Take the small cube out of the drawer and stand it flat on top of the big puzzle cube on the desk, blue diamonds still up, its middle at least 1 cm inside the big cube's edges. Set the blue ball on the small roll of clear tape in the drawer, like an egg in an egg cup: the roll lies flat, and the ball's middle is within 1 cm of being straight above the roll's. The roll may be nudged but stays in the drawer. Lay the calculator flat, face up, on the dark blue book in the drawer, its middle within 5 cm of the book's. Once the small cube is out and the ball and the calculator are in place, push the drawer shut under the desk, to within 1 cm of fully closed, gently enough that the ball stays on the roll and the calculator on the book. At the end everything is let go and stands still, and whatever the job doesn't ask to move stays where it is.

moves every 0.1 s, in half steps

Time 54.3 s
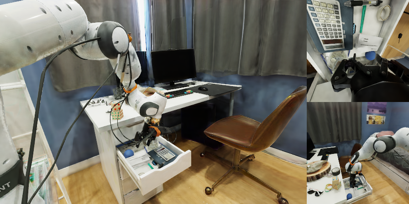C516 R475634451460592503425469442071e459488380

R439486500515496527500
R449488503513496523500
R460488506512496517500
R465490509512498513500
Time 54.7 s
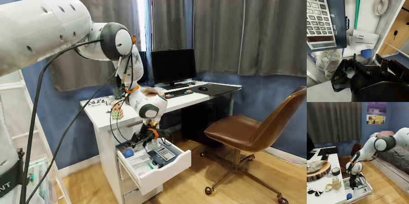C516 R469634451453588504428464440071e461488378

R467490510512498513500
R467492510512498513500
R467492508512498513500
R469492507510498514500
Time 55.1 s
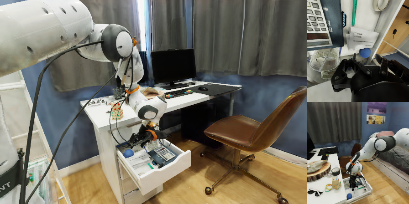C516 R466634451449586505430462439071e462489378

R471490507510498514500
R478488509512498511500
R485486511511498509500
R489486512511498507500
